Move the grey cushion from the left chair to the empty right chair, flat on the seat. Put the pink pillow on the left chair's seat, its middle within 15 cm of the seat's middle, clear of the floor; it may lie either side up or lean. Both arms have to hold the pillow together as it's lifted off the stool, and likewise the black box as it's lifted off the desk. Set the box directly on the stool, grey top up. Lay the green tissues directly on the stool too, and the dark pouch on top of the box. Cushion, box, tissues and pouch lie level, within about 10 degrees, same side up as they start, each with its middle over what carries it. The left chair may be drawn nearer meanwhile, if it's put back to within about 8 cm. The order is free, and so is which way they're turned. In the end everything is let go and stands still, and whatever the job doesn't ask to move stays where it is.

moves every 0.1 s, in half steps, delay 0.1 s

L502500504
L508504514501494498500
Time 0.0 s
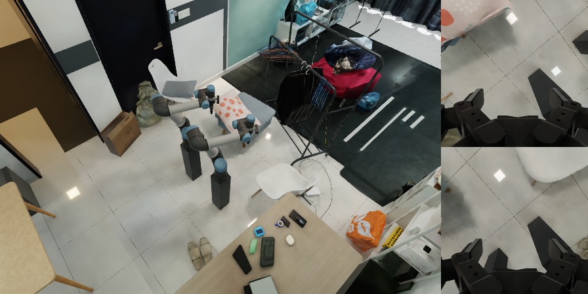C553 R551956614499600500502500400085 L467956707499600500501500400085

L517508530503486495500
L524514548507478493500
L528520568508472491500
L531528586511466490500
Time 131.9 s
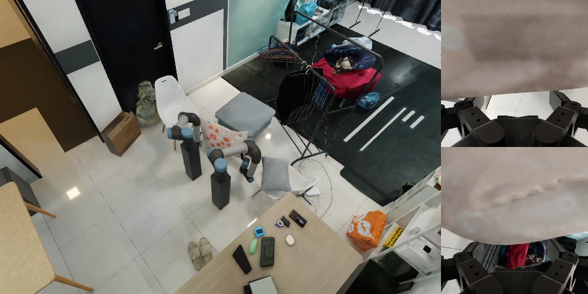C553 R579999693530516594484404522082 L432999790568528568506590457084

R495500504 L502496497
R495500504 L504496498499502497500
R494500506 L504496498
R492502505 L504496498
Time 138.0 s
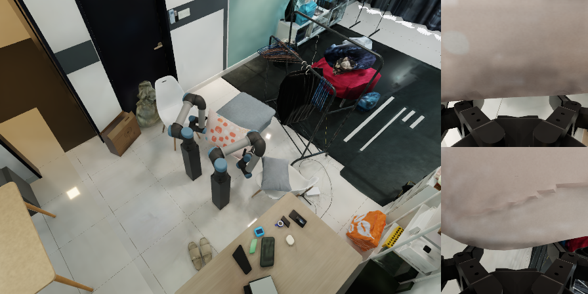C553 R583999674531559575526419553082 L449999787559571538469564430084

R491474511491502511500 L510466514491504511500
R491474511491500511500 L511464512491504511500
R494478510493500507500 L511470509493504507500
R494478510493500507500 L511472509493504507500
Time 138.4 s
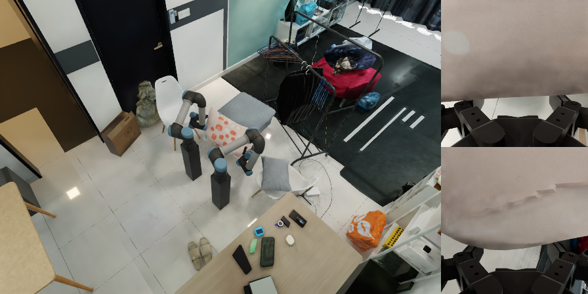C553 R582999675528565570532425557082 L450999790555577533464557427084

R492478509493500507500 L510472511493504507500
R492480509496500507500 L509476508496504507500
R495488508 L508486503
R496494507 L507494497
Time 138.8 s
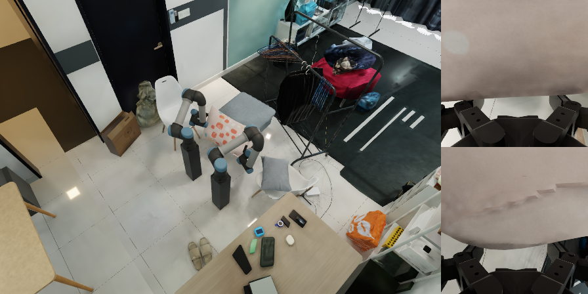C553 R581999675526569567536429560082 L450999792552580529460553425084

R496494507 L507494497
R494494506 L507494497
R494494506 L506494499
R494494506 L506494499
R496494507 L506494499
R496494507 L506494499
R496494507 L506494499
R494494506 L506494499
R494494506 L506494499
R494494506 L506494499
R495488508499498502500 L508486503497502501500
R494484510497498505500 L510478506495504504500
R491480514495500508500 L511470512493504507500
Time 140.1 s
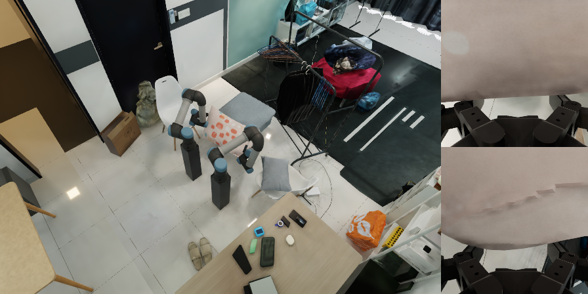C553 R581999676525571566537430561082 L450999792551582527459551424084

R491478514494500510500 L512468515494504510500
R492476516492500509500 L511466516492504509500
R493478515493500507500 L510470514493504507500
R495480516495500508500 L512470515494504506500
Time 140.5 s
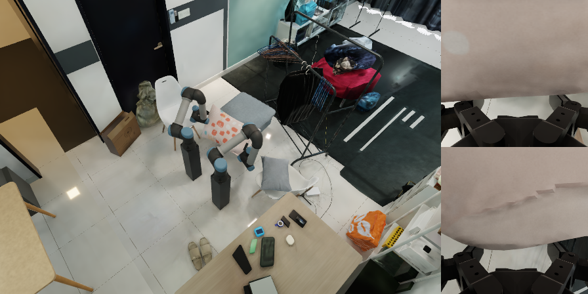C553 R581999677522575563542435563082 L451999794546586523455545422084

R494480517495500508500 L513472517495502508500
R494478520494498510500 L515468521494504510500
R496478521492500509500 L515468521492504509500
R498478522494500510500 L516468520493504507500
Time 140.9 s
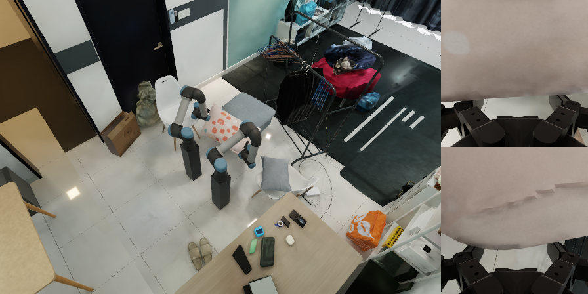C553 R581999679517579559546441566082 L452999797541589518452538421084

R498476522495500508500 L515470521493502507500
R496478521495498508500 L514472519495502508500
R499480523495498508500 L515474521493502507500
R502482527493500507500 L517476522493502507500
